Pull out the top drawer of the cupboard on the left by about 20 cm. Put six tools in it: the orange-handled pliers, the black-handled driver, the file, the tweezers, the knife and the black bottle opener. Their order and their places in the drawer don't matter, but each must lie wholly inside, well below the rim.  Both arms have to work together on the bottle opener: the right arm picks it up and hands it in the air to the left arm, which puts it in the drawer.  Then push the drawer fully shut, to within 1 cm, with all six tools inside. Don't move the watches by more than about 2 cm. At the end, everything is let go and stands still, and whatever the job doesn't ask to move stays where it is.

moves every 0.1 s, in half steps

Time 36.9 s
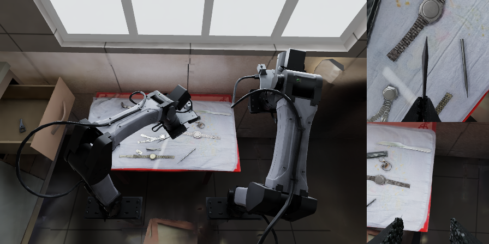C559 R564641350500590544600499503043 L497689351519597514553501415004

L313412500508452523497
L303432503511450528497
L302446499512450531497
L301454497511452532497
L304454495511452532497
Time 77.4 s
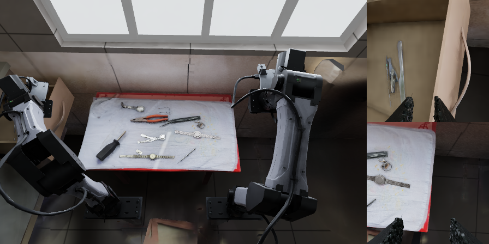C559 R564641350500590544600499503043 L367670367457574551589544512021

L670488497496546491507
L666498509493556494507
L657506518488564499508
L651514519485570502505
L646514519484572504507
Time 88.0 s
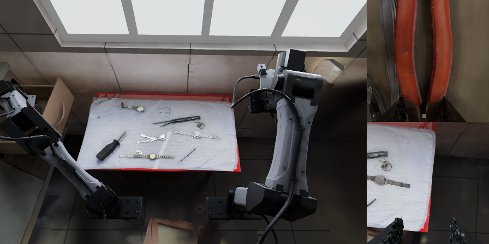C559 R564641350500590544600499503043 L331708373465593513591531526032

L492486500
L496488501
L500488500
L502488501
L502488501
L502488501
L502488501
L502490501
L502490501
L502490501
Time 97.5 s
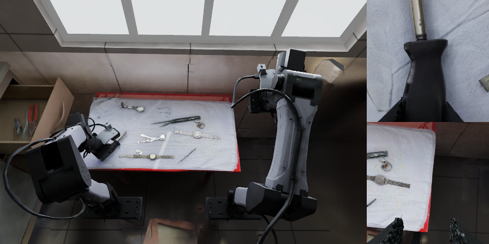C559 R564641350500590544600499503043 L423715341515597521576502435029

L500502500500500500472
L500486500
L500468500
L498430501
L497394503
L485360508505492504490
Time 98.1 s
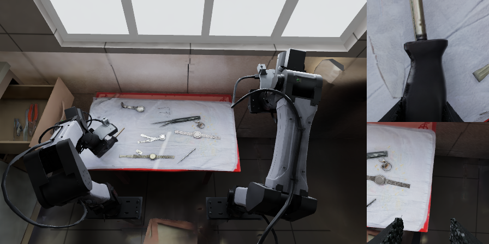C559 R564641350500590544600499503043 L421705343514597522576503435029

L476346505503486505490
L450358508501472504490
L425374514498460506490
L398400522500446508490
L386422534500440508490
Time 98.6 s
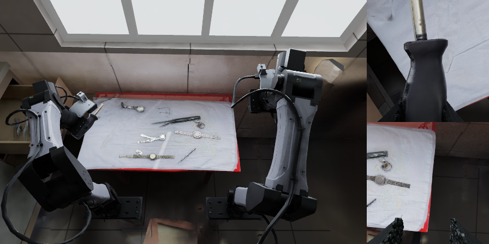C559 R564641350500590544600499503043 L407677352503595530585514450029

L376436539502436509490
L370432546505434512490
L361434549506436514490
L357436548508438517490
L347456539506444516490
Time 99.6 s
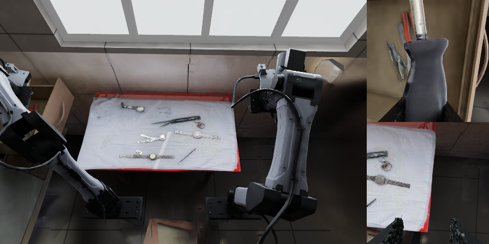C559 R564641350500590544600499503043 L349665368469591526595531504029

L404596514498484501490
L429620521501488498490
L452636523504490495490
L463646529507492492490
L464636531509492492490
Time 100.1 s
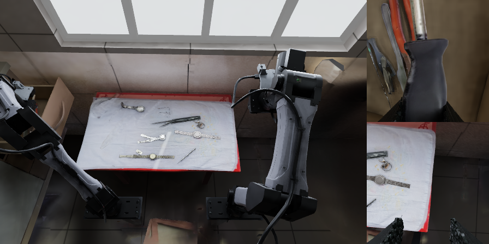C559 R564641350500590544600499503043 L341691369475595517597524507029

L466620530510492495490
L471584527513492498490
L476558524515494500490
L479530523515494500490
L482518520512494501490
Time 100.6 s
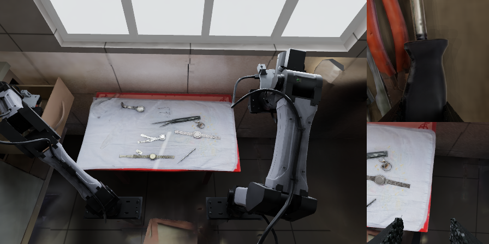C559 R564641350500590544600499503043 L339704371478596517597521508029

L487516515510494501490
L487512515510494501490
L487510515512494501490
L488510513510496501490
L489510509508496500490
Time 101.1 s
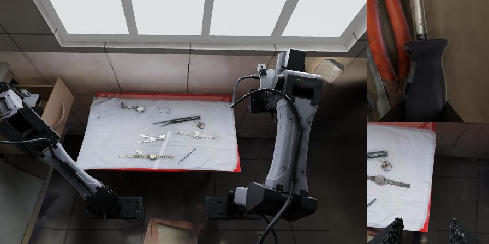C559 R564641350500590544600499503043 L338705372477595520597522510029

L494510505
L498510501
L502508499
L502504499
hold
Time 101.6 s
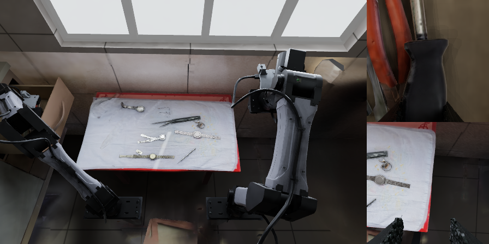C559 R564641350500590544600499503043 L337706372477595521597521511029

hold
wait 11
L500498500500500500514
L500496500500500500513
L500496500500500500512
hold
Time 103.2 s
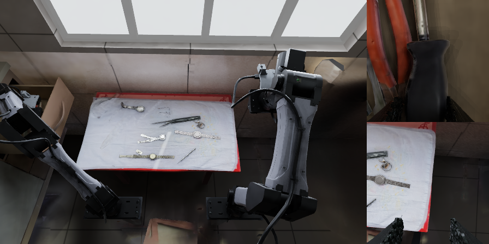C559 R564641350500590544600499503043 L337706372477595521597521511040

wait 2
L501480498501500502500
L501464496501500504500
L504424493501502511500
L505384489502502515500
L509330484504502522500
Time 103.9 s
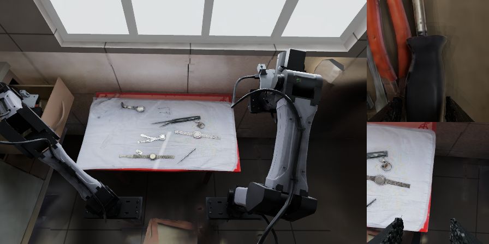C559 R564641350500590544600499503043 L338702372477595521597521511040

L511292484506504529500
L536298475504506528500
L562326466500508521500
L612388464496514507500
L647438466493518496500
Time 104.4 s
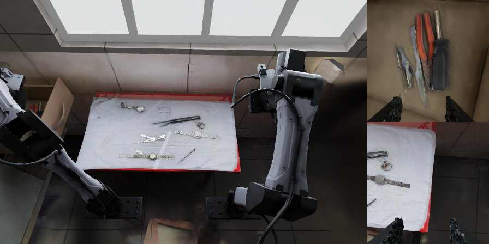C559 R564641350500590544600499503043 L346669369466589529594533510040

L664484464487518494500
L660500471490516499500
L626510480489508516488
L591510489492500535488
L541510502493492558482
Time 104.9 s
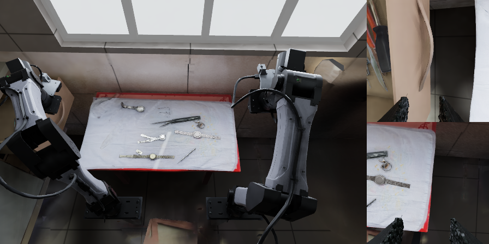C559 R564641350500590544600499503043 L375671365471592525595531495029

L511512505493486573488
L485512510495482582485
L472508511496480584490
L462510510501480577488
L458512509505480570493
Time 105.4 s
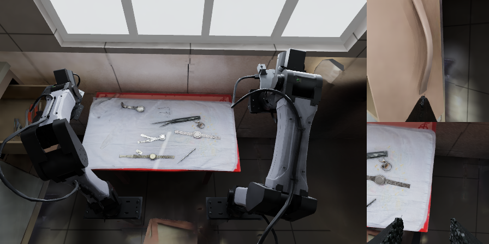C559 R564641350500590544600499503043 L380681366436575516575566490000

L448520506508482552500
L444530505508486536500
L444524505505490524500
L445514503503494518500
L442502498502494515500
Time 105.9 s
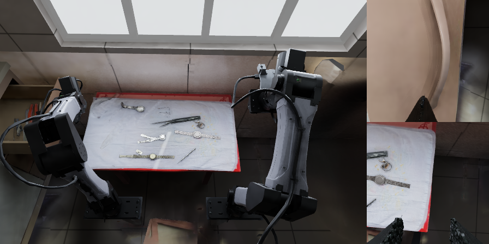C559 R564641350500590544600499503043 L372687368426565515565576496000

L445498497501496513500
L432498497499498510500
L420498502500500508500
L404496510500500508500
L393488517504502509500
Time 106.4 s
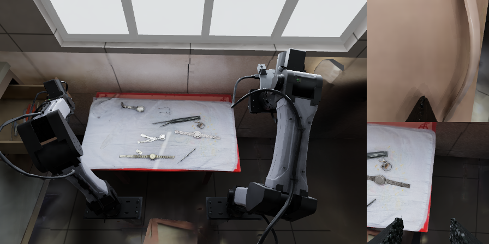C559 R564641350500590544600499503043 L361689365425565512565576495000

L379482517505502510500
L375480514507502510500
L375480514505502510500
L377480514505502512500
L381482515505502512500
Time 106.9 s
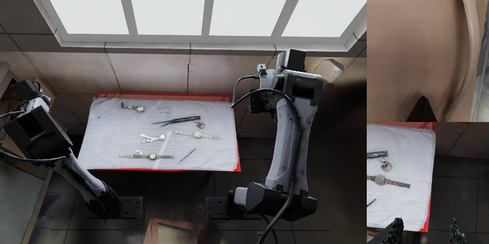C559 R564641350500590544600499503043 L336689366425566512566575496000

L385482517505502512500
L402482515505504510500
L419482514504504509500
L438484513504504509500
L444484513502502509500
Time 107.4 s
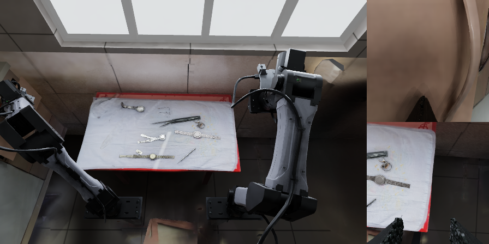C559 R564641350500590544600499503043 L321689367425564513565576496000

L447488512502502507500
L445490509502502507500
L446490505502500507500
L451492503502500507500
L464492502502500507500
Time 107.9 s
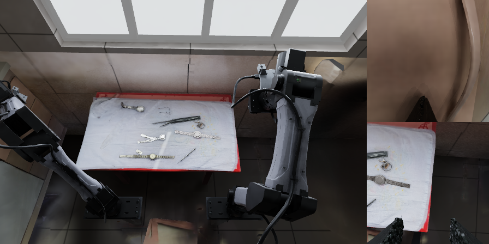C559 R564641350500590544600499503043 L313688368425564514564576496000

L476492503500500506500
L482492503500500506500
L484492504500498506500
L484492504502498507500
L482492503502498507500
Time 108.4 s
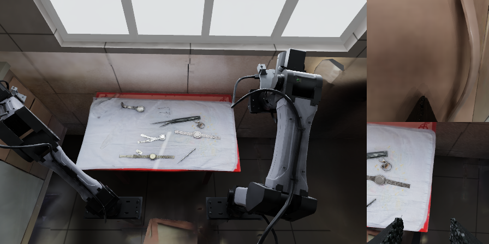C559 R564641350500590544600499503043 L312688368425564514565576496000

L485492502502498507500
L487492501502498507500
L489492501502498507500
L489492501502498507500
L508492500503498505500
L525488501503498505500
L564482502503498505514
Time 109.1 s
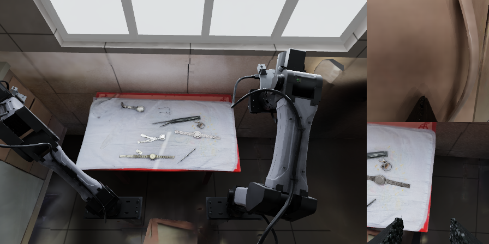C559 R564641350500590544600499503043 L312690368424564514564577495001

L605472503501498504509
L627446508503498505520
L629418521508498509513
L598420514510496509514
L572444496507492506507
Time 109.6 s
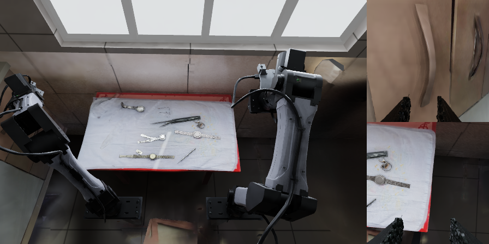C559 R564641350500590544600499503043 L331683373423561518561579494027

L547474482500490500500
L533492472497490497500
L529494473497492497500
L527496472495494496500
L529496473495494496500
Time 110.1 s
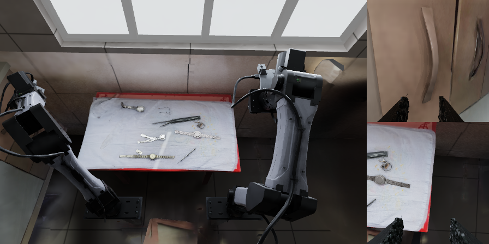C559 R564641350500590544600499503043 L332682373422560516561580497029

L528496475495496496500
L523492478497496497500
L515490490
L511494497
L506502500
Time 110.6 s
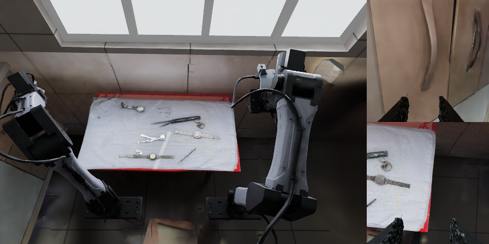C559 R564641350500590544600499503043 L335680370422561514561579497029

L504508499
L500504500
hold
hold
hold
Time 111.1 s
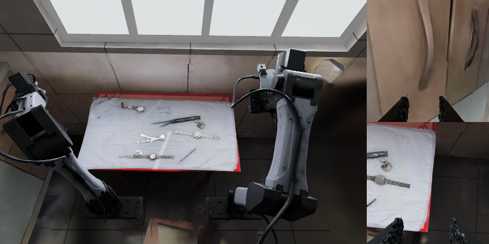C559 R564641350500590544600499503043 L336681369422562513562579497029

hold
hold
hold
hold
hold
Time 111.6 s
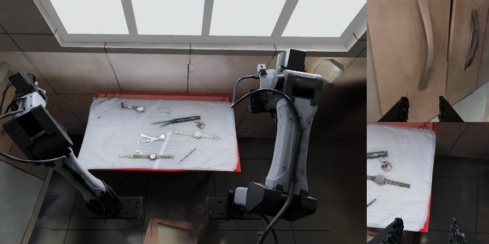C559 R564641350500590544600499503043 L336681369422562513562579497029

hold
hold
hold
hold
hold
